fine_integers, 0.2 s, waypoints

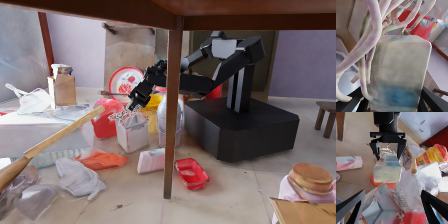R 509 -72 467, 69 55 -48, 71 -37 60, 87. L 615 25 375, 10 -78 -62, 73 -37 58, 62. Camera 834 1159 731, -32 -88 -34, -94 34 0
50890,-7151,46657,20138,17409,15863,8701,61523,2548,37509,20557,9483,-3290,6213

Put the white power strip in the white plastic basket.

50658,-7249,46538,20207,17468,15778,8834,61605,2248,38113,20466,9354,-3318,4446
